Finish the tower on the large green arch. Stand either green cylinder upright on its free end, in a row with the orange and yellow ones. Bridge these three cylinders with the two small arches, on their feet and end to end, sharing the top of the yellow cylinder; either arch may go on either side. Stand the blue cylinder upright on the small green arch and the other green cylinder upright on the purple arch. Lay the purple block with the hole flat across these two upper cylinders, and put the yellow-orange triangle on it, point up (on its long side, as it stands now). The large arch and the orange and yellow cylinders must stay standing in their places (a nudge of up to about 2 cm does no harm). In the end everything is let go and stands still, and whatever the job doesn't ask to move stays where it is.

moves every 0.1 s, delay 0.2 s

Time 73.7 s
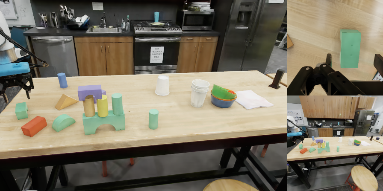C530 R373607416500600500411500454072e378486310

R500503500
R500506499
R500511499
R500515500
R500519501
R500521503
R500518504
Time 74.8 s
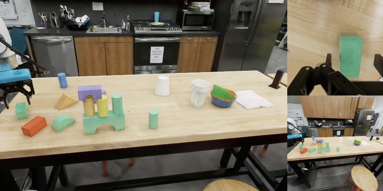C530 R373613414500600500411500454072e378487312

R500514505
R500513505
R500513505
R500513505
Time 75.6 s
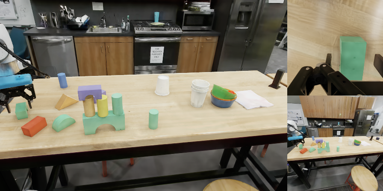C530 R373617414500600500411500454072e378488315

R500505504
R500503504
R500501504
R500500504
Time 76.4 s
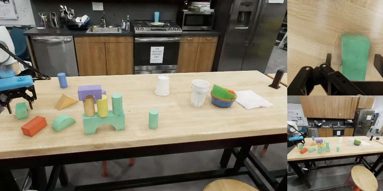C530 R373619415500600500411500454072e378489316

R501500498
R501500498
R501500498
R501500498
R500500498
R500500498
R500500498
R500500498
R500499498
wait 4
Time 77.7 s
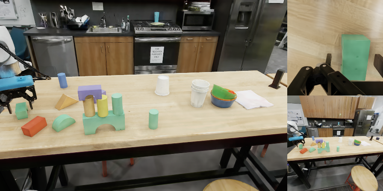C530 R373619415500600500411500454072e378489317

hold
R500499500500499500460
R500499500500499500460
R500499500500500500460
R500499500500500500460
R500499500500500500460
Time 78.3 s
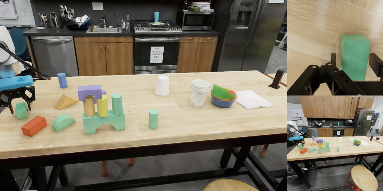C530 R373619415500600500412500453054e378489317

R500499500500500500460
R500499500500500500463
R500499500500500500463
R500499500500500500463
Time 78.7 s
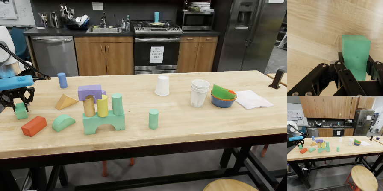C530 R373619415500600500412500453037e378489316

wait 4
R501494500
R501488500
R509479500500504500490
R517472500500507500490
R530464500500512500490
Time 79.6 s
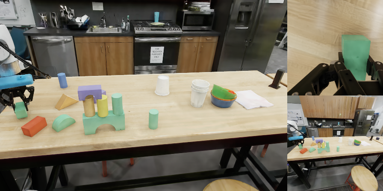C530 R373617415500600499411500453037e378489315

R539459499500517500490
R546456499500521500490
R549454498500524500490
R550455497500526499490
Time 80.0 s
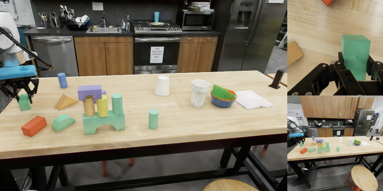C530 R382607415500600499407499463037e380486311

R549456497500528499490
R548459497500529499490
R548461498500529499490
R546464498500528499490
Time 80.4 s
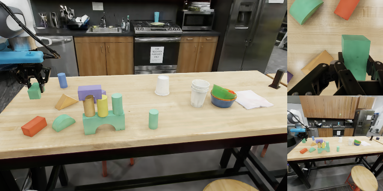C530 R397592414499600499401499487037e384483304

R545466498500528499490
R542470498500527499490
R540472498500526499490
R538474498499525499490
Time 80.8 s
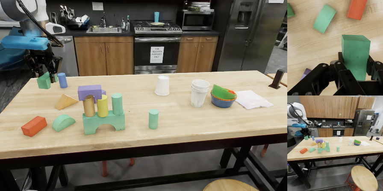C530 R411580413499600500401499514037e386482301

R538475498499524499490
R538476498499524499490
R538477498500524499490
R539477498500524499490
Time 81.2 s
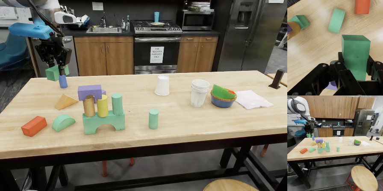C530 R423571411499600499407499536037e388482299

R539478498500524499490
R540479497499524500490
R540480498499524500490
R542482498499524500490
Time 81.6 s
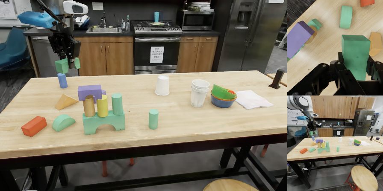C530 R435563409499600500417500556037e390482299

R543484499499523499490
R544487499499523499490
R545489499499522499490
R546493497499522499490
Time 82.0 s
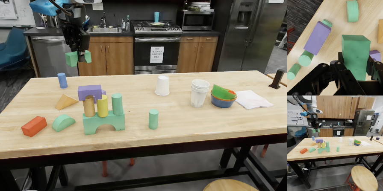C530 R446555405499600500431499572037e392482299

R547496496499521499490
R547504495498521499490
R547510494498520499490
R542521494498519499490
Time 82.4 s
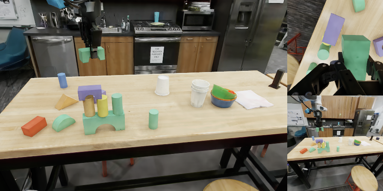C530 R459551401499600501446499584037e394483301

R538530494498518499490
R530536497499517499490
R525540501500515498490
R519540503501513497490
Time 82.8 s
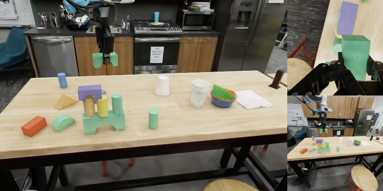C530 R470555396498600499461500592037e397484303

R514539504501512497490
R510535504501509498490
R508531504501507498490
R508523504501505498490
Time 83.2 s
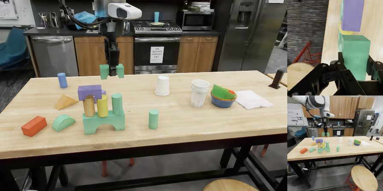C530 R474564395498600498471501596037e398486305

R508521505501504497490
R508519505502504497490
R508518505502503497490
R507518505501503497490
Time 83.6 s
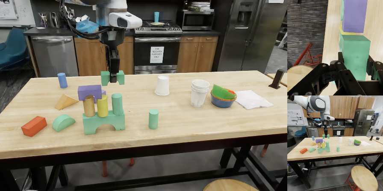C530 R474569395497600498473501596037e399486306

R507518505501503498490
R507516505501503498490
R507517505501503497490
R507517505501503497490
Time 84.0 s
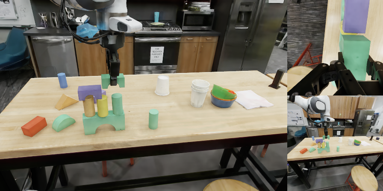C530 R475572395497600498473501596037e399486307

R507515505502503497490
R507513505501503497490
R507511505501503497490
R506510506501502497490
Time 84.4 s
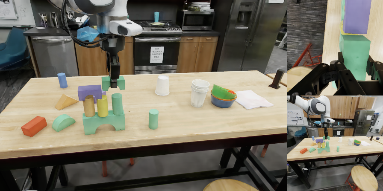C530 R475574395497600498474501596037e399486307

R507509506501502497490
R507509506501502497490
R505508504501502498490
R503506503
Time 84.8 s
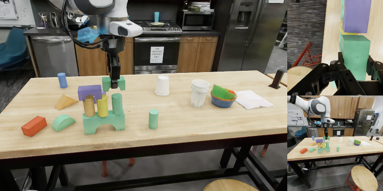C530 R475574395498600499474501597037e399486307

R501503502
hold
R498498501
R499498500
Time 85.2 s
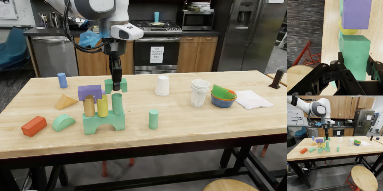C530 R477577396499600499475500597037e399487308

hold
hold
hold
hold
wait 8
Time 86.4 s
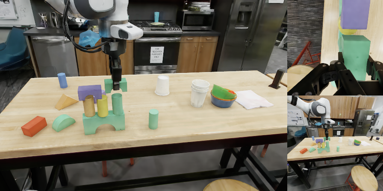C530 R477576396500600500476500597037e399487308

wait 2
R498501499
R497502499
R495503498500500499490
R494505498
R493506498
R495507498501501498490
R497508498
R498509498
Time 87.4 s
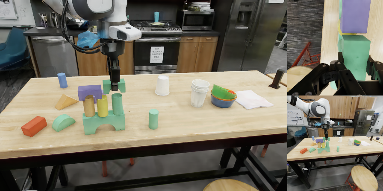C530 R475577396499600500475500597037e398487308

R499509498
R500509499
R500506500
R500504500
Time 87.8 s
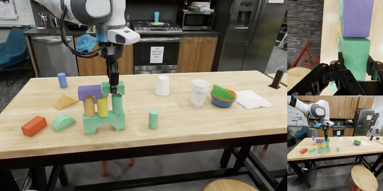C530 R474580395499600500475500597037e398486307

R500502501
R501502501
hold
hold
hold
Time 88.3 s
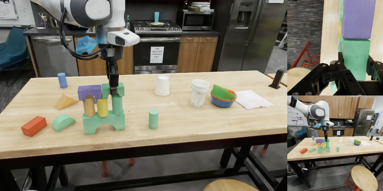C530 R474581395500600500475500597037e398486307

hold
hold
hold
hold
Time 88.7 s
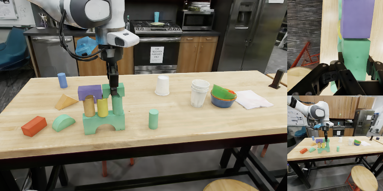C530 R474581396500600501476499597037e398486307

hold
hold
hold
R500500499500500500535
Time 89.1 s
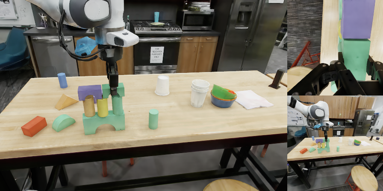C530 R474581395501600500476500597037e398486307

R500500500500500500535
R500500500500500500535
R500499500500500500528
R500500500500500500519
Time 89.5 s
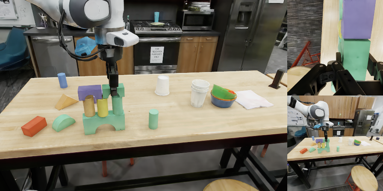C530 R474581395501600500476500597048e398486307

R500500500500500500509
hold
hold
hold
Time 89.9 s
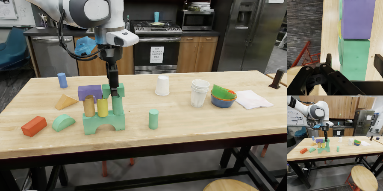C530 R474581395501600500476500597072e398486307

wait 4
R499494498
R498488496
R501477497500497500500
R504469498500495501500
R513465501499489502500
R523464503498484502500
R535469506498479502500
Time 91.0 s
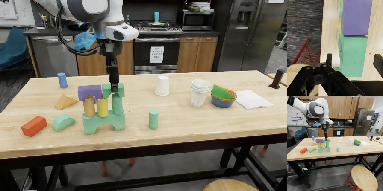C530 R475575395502600502474499597071e398485305

R543476509497476502500
R548489513497473502500
R550498516497472503500
R548509517497471503500
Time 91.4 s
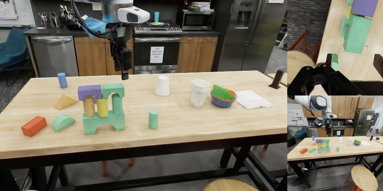C530 R484565395503600503457499590071e400487306

R547516517497471503500
R542525516497470503500
R537531514498470503500
R531537513498470503500
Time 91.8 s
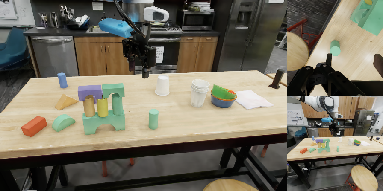C530 R498566396503600501434501576071e407493314

R526540511499471504500
R520540511499473503500
R517540511500475502500
R513536512501479502500
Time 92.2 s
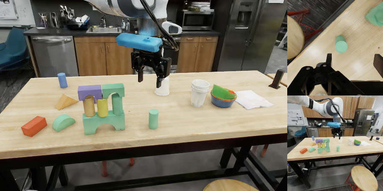C530 R507576396502600499416502555071e414500320

R510533511501482502500
R508529510502485502500
R506526510502487501500
R504519509502491501500
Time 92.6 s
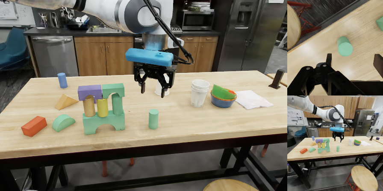C530 R510586397501600498408502538071e417504323

R503517508502493502500
R502516507502494502500
R502515506502494502500
R502516506502495502500
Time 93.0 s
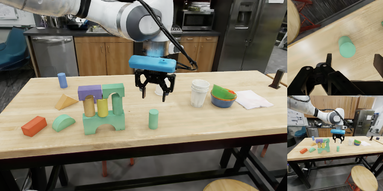C530 R511590398501600498405502532071e419506324

R501516506502496502500
R501515506502496502500
R501515506502497502500
R501515506502497502500
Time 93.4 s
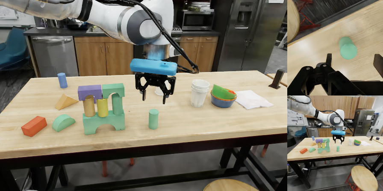C530 R511593398501600498404502529071e419506324

R500513506502497502500
R500511506502497502500
R500509506503497502500
R501508506503498502500
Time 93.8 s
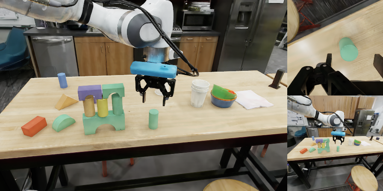C530 R511595398501600497404502529071e419507325

R501507505502498502500
R501506504
R501504504
R501502504
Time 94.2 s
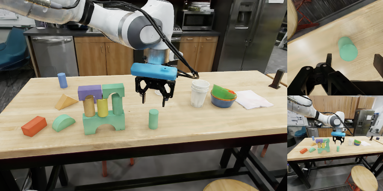C530 R511596398500600499404500528071e420507325

R502500503
R502498502
R502498501
hold
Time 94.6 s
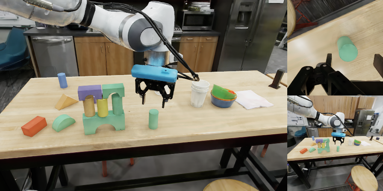C530 R511597399499600499404500527071e420508325

hold
hold
hold
R498500499
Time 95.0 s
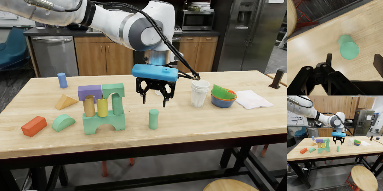C530 R512597400500600500404500527071e420508325

R498500499
R498500499
R498500499
R498500499
R498500499
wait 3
R500502500
R501504500
R501509500
R502514500
R502518500
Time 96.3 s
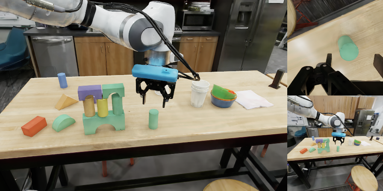C530 R512598399499600499404500527071e420509326

R502521501
R503522502
R504521502502500498500
R504516502503500498500
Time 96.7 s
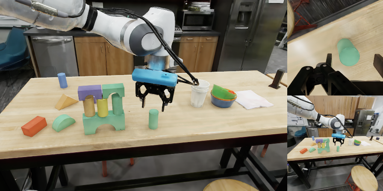C530 R511602399498600497404499527071e421510327

R503514501503500498500
R503512501503500498500
R502510500502499498500
R502510500
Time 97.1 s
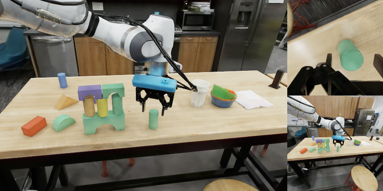C530 R511607399498600498404499528071e422512328

R502511501
R503509501
R503510500502499498500
R503510500502499498500
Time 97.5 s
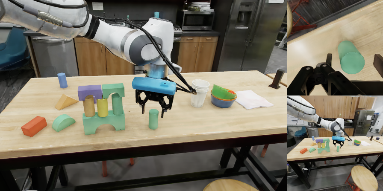C530 R511609399498600497404499528071e422512328

R503508500502499498500
R503506500503499498500
R503504501503499498500
R502503500
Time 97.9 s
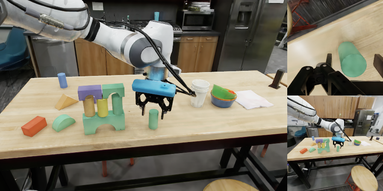C530 R511611399499600497404499527071e422513328

R502502500
R502502500
hold
hold
